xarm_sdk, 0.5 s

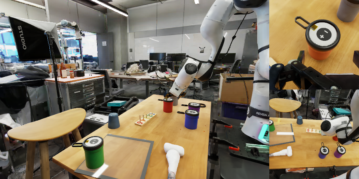R 473 -154 123, 40 -58 -71, -82 -57 1, 82. Camera 251 832 426, 46 -86 -23, -88 -48 -1
arm.set_servo_cartesian([472.9, -154.4, 123.3, 179.5, -44.8, -54.7])
arm.set_gripper_position(843)

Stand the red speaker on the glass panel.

arm.set_servo_cartesian([479.4, -154.9, 123.4, 179.9, -44.9, -54.7])
arm.set_gripper_position(850)
